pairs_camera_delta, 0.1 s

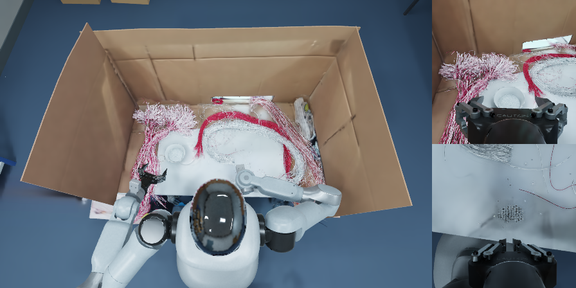R 132 268 1324, 1 36 93, 99 -11 4, 14. L -302 113 1206, 25 -53 81, 95 29 -11, 101. Camera 1393, 0 -36 -93

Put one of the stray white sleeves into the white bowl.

R: position x=-10 y=-1 z=+18 rotation rx=-0.1 ry=-1.3 rz=-3.0 grip=-1
